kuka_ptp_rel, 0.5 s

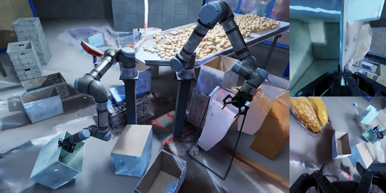R joints -220 -116 -114 -56 58 84, -516 -438 781, -26 51 -82, 54 78 32, 87. L joints 69 -191 -70 12 37 -36, -466 796 355, 8 82 -57, -11 57 81, 10. Camera -1394 69 1517, 82 3 -57, 3 -100 0

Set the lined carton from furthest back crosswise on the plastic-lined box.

R: GRIP(87.2)
L: PTP_REL {A1 -6.85, A2 16.03, A3 -5.08, A4 -25.64, A5 22.08, A6 -2.53}
L: GRIP(0.0)
